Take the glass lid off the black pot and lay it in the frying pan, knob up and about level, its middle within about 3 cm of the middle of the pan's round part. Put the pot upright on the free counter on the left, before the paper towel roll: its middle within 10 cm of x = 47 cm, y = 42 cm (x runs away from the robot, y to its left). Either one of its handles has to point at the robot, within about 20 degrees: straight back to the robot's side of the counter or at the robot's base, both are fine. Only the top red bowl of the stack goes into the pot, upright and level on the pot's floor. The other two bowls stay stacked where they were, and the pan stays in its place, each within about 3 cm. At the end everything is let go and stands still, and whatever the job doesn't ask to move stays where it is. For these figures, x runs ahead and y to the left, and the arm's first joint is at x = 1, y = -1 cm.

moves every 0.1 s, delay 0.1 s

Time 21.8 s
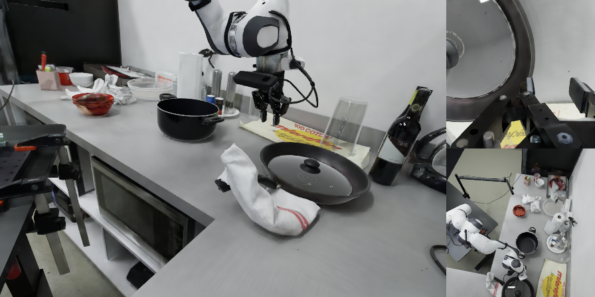C526 R541558425518597514430502571044e440448353

R456493525492482503500
R456494525492482503500
R457494525492482502500
R458494525493482502500
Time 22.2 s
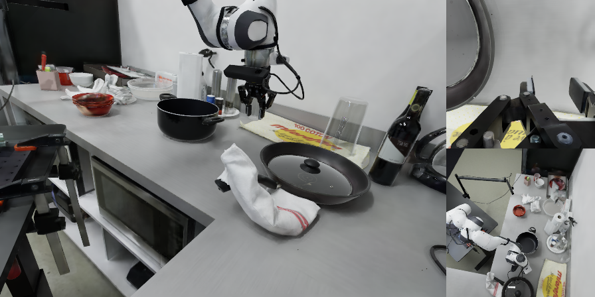C526 R531557434512599512419502559044e438447356

R459494525493482502500
R459494525493483502500
R461494525492483502500
R462494526492482501500
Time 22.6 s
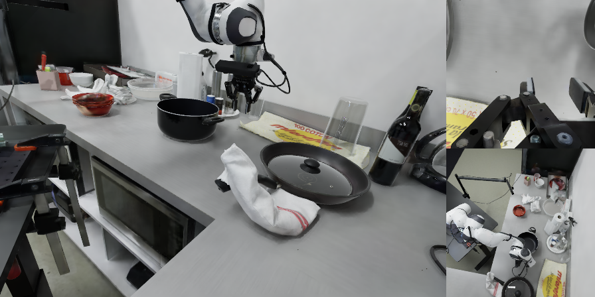C526 R519557444505599510410500544044e437446361

R466493525493483501500
R476494518494487500500
R482495514495489500500
R486497511496491499500
